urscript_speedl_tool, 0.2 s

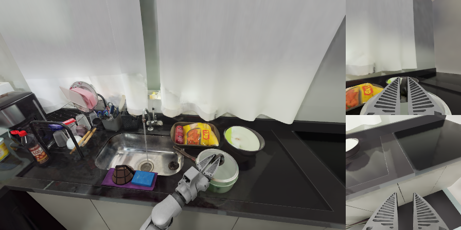R 735 560 78, 21 74 63, 90 10 -42, 41. L 201 536 448, 73 -15 67, 67 1 -74, 16. Base. Camera 894, 0 54 84, 100 1 0

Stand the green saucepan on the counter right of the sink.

speedl(in_tool([0.000, 0.000, 0.000, 0.00, 0.00, 0.00]), a=5) # right
rq_move(166) # right
speedl(in_tool([-0.066, 0.006, 0.003, -0.01, 0.08, -0.05]), a=5) # left
rq_move(255) # left
set_base([0.000, 0.000, 0.00])
